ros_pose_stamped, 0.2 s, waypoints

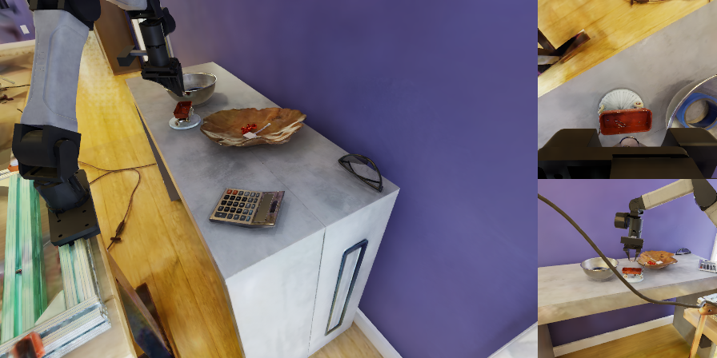R 347 332 107, 0 11 -99, 51 85 10, 27. Camera 118 -530 433, 41 65 -64, 83 -56 -4
pose: {position: {x: 0.3474, y: 0.3320, z: 0.1067}, orientation: {x: -0.264, y: -0.963, z: -0.054, w: 0.015}}
gripper: {position: 0.0267}

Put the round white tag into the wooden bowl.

pose: {position: {x: 0.3499, y: 0.3354, z: 0.1106}, orientation: {x: -0.263, y: -0.962, z: -0.065, w: 0.010}}
gripper: {position: 0.0228}
